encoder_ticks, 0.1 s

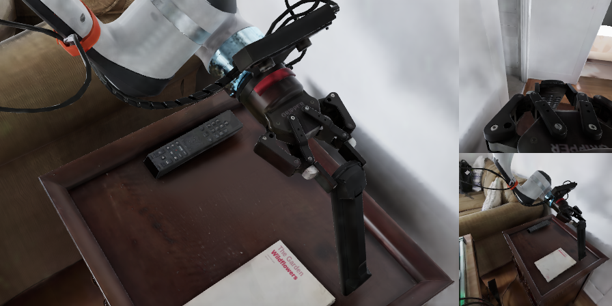R joints 38 44 -27 -106 -62 111 -43, 618 -86 213, 14 -96 -25, -99 -15 6, 50. Camera 274 -375 784, 33 53 -78, 85 -53 0
2485,2544,1742,841,1342,3309,1560,50

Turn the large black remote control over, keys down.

2511,2591,1717,883,1311,3262,1601,10
